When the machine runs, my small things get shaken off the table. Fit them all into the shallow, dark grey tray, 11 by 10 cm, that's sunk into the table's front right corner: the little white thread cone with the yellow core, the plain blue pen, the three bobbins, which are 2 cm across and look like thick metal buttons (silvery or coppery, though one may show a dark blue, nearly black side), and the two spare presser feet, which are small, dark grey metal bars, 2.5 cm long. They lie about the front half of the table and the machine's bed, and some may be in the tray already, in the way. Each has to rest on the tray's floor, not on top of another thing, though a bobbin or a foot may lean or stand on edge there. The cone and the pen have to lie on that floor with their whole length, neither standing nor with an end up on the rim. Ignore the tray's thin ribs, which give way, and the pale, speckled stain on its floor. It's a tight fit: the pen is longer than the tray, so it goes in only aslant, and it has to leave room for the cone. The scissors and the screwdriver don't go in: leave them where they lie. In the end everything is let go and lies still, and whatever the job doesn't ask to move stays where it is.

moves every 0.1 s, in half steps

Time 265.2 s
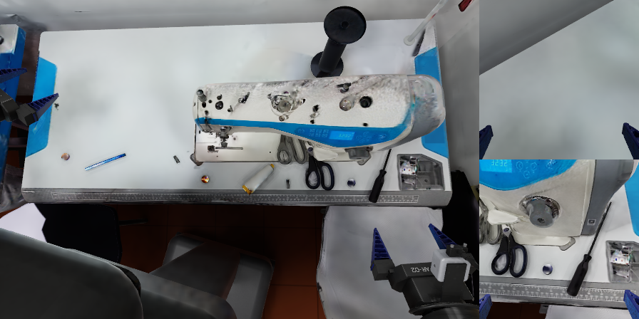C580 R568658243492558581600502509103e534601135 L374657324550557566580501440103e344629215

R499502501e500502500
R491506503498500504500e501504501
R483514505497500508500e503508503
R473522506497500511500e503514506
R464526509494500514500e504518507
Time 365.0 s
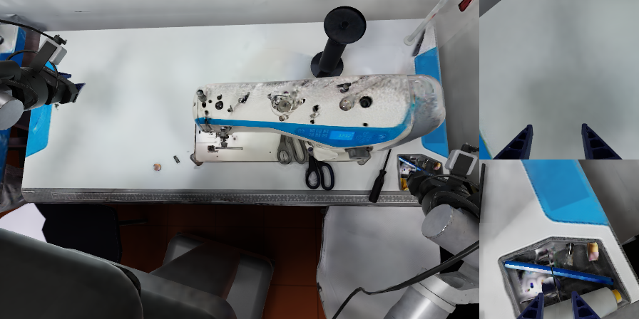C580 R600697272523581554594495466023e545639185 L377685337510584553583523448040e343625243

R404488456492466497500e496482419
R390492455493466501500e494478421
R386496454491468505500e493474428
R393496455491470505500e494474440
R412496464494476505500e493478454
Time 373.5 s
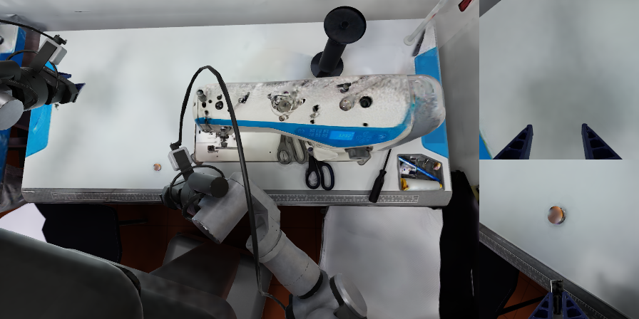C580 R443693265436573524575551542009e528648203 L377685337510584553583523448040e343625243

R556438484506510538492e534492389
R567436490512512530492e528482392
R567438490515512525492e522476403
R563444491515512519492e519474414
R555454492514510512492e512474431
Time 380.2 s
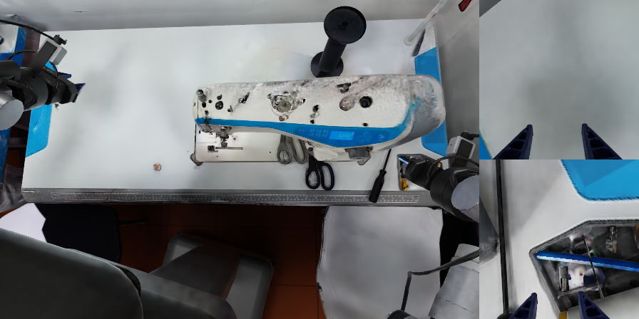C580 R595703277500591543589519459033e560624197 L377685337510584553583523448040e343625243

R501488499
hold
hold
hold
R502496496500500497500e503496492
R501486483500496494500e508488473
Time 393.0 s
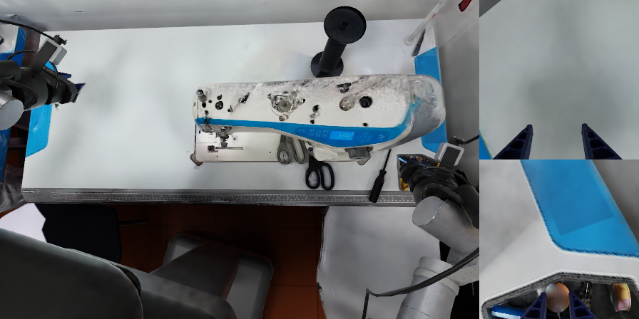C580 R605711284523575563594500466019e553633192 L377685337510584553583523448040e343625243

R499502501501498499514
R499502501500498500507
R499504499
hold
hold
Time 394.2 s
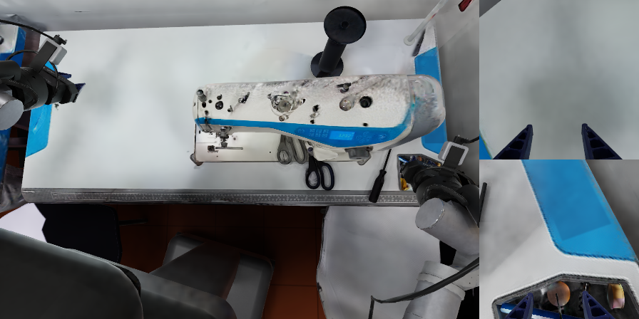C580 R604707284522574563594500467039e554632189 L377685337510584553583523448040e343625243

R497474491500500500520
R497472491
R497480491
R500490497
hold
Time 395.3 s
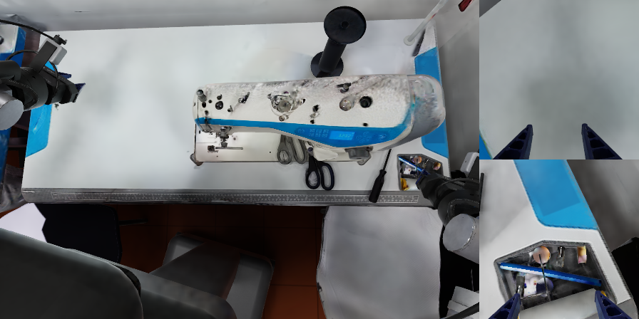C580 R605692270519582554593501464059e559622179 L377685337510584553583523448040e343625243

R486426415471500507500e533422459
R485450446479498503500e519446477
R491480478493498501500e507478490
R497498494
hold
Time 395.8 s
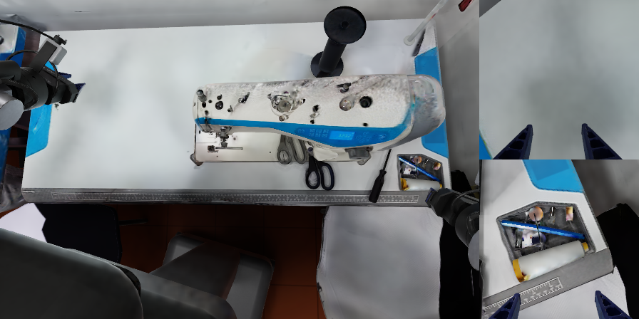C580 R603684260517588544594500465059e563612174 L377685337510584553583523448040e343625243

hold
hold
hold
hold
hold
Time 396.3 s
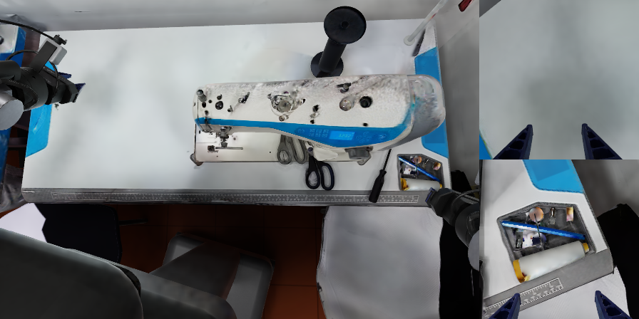C580 R603684260517588544594500465059e563612174 L377685337510584553583523448040e343625243

hold
hold
hold
hold
hold
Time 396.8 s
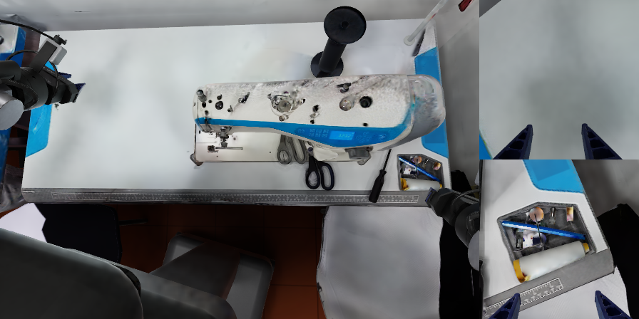C580 R603684260517588544594500465059e563612174 L377685337510584553583523448040e343625243

hold
hold
hold
hold
hold
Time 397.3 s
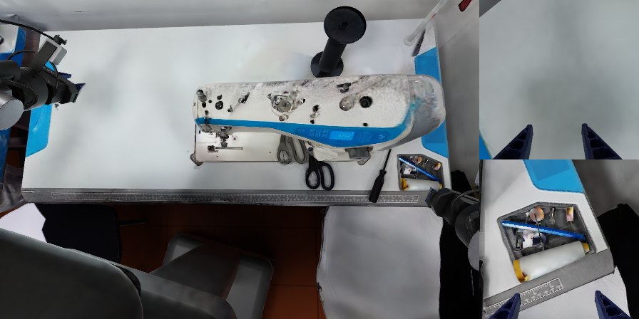C580 R603684260517588544594500465059e563612174 L377685337510584553583523448040e343625243

done
